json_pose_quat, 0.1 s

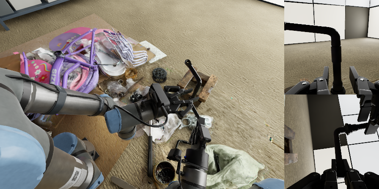R 445 -28 295, 88 46 13, -7 -15 99, 13. L 465 52 371, 91 -41 0, -41 -91 0, 35. Camera 135 -7 779, 40 39 -83, 71 -71 1
{"right": {"position": [0.445, -0.028, 0.295], "rotation": [0.358, 0.366, 0.547, 0.663], "gripper": 0.013}, "left": {"position": [0.465, 0.052, 0.371], "rotation": [0.148, 0.692, -0.152, 0.690], "gripper": 0.035}}

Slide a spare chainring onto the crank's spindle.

{"right": {"position": [0.445, -0.028, 0.296], "gripper": 0.000}, "left": {"position": [0.439, 0.065, 0.372], "rotation": [0.147, 0.692, -0.151, 0.691], "gripper": 0.036}}
